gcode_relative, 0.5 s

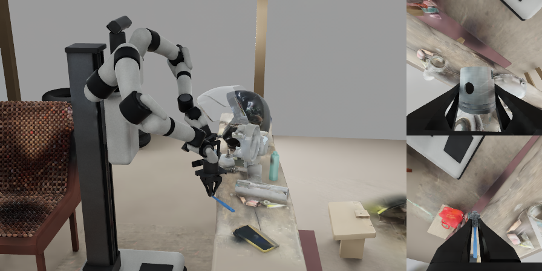R 354 -153 38, 1 0 -100, 79 61 1, 11. L 345 64 97, 41 -7 -91, -48 83 -28, 58. Camera 509 -1747 851, -11 93 -34, 99 11 0

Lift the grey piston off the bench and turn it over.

T1 G91 G1 X-25.7 Y24.2 Z-0.4 A0.0 B0.5 C10.3 S3.4
T2 G91 G1 X-9.1 Y18.9 Z24.0 A-9.9 B14.0 C9.4 S50.9
